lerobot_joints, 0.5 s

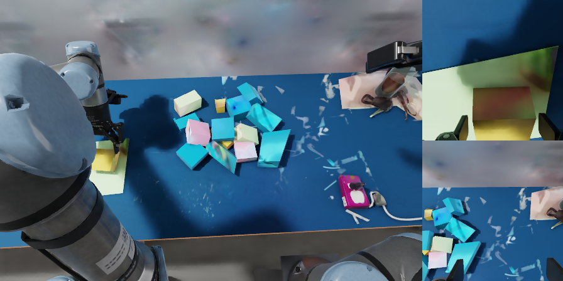R joints -72 -53 -113 -77 81 15, 372 -348 425, 48 -2 -87, -1 -100 2, 88. L joints -74 -110 -111 -79 101 20, 405 312 40, -52 6 -85, -13 -99 1, 78. Camera 61 -3 774, 45 -3 -89, -5 -100 1
{"right_j1.pos": -72.4, "right_j2.pos": -52.7, "right_j3.pos": -112.8, "right_j4.pos": -76.9, "right_j5.pos": 80.6, "right_j6.pos": 15.0, "right_grip.pos": 100, "left_j1.pos": -74.2, "left_j2.pos": -110.0, "left_j3.pos": -110.7, "left_j4.pos": -79.0, "left_j5.pos": 101.5, "left_j6.pos": 20.0, "left_grip.pos": 89}

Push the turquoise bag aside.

{"right_j1.pos": -72.4, "right_j2.pos": -52.7, "right_j3.pos": -112.8, "right_j4.pos": -76.9, "right_j5.pos": 80.6, "right_j6.pos": 15.0, "right_grip.pos": 100, "left_j1.pos": -80.9, "left_j2.pos": -109.1, "left_j3.pos": -97.2, "left_j4.pos": -94.4, "left_j5.pos": 98.1, "left_j6.pos": 14.2, "left_grip.pos": 100}
